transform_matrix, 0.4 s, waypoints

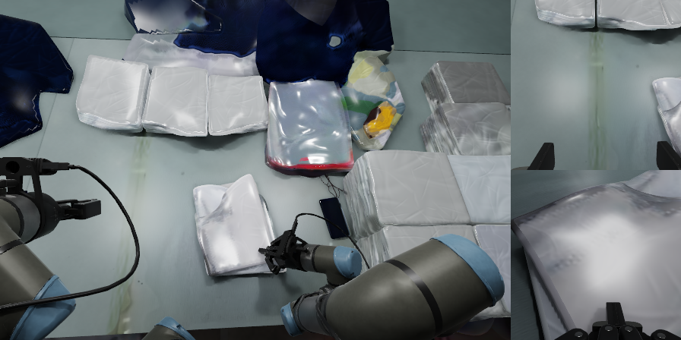R 356 -118 47, 28 65 -71, 91 -41 -1, 0. L 379 313 435, 48 0 -88, 0 -100 1, 87. Camera 142 7 1051, 45 -10 -89, -5 -99 9
right matrix: 0.294 0.914 0.282 0.356 0.647 -0.407 0.645 -0.118 0.704 -0.007 -0.710 0.047; gripper: 0.000
left matrix: 0.879 0.004 0.478 0.379 0.006 -1.000 -0.003 0.313 0.478 0.005 -0.879 0.435; gripper: 0.087

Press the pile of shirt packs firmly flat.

right matrix: 0.292 0.914 0.284 0.357 0.647 -0.407 0.646 -0.119 0.705 -0.005 -0.709 0.044
